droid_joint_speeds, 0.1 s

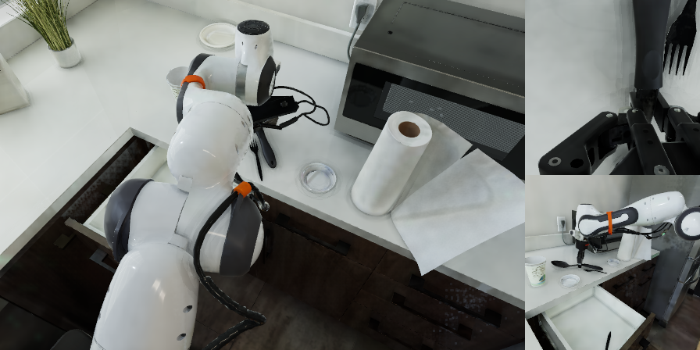R joints 16 55 7 -55 -7 117 -28, 760 276 24, 9 4 -99, -76 64 -5, 18. Camera 149 -121 799, 50 31 -81, 53 -85 0

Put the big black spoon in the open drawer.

[0.00, -0.01, 0.01, -0.03, 0.00, 0.03, 0.01, 1.00]
